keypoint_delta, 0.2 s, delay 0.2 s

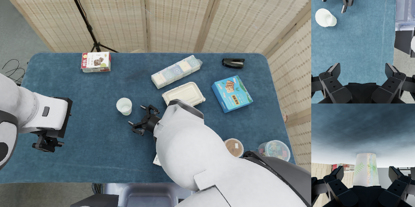R -96 775 232, -73 45 51, -57 0 -82, 85. L -285 515 110, 0 100 0, -7 0 -100, 85. Camera 821, 0 94 35, 100 0 0

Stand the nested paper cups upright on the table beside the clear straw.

R471515521500501499500501499
